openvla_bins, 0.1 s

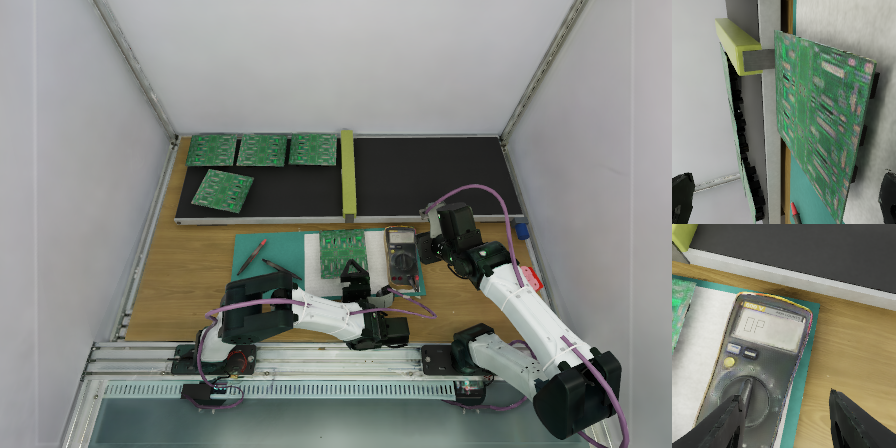R 223 38 897, -17 -13 98, 96 -23 14, 41. L 40 135 923, -9 -62 78, 3 78 62, 88. Camera 950, 0 -51 -86

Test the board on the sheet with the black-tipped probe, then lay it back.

128 128 128 128 128 128 115 130 123 121 124 137 117 239
